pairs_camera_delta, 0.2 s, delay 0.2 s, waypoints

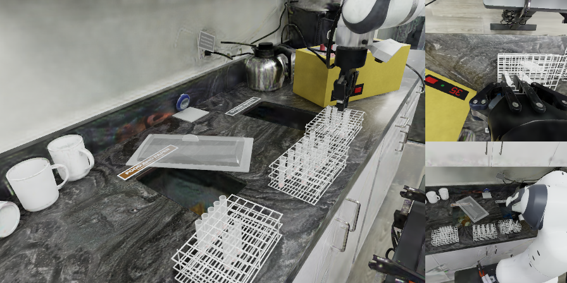R 370 -104 832, 7 87 49, -63 42 -66, 27. Camera 414, -7 -87 -49

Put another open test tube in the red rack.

position x=-1 y=-3 z=+2 rotation rx=+0.1 ry=+0.1 rz=+0.0 grip=-1
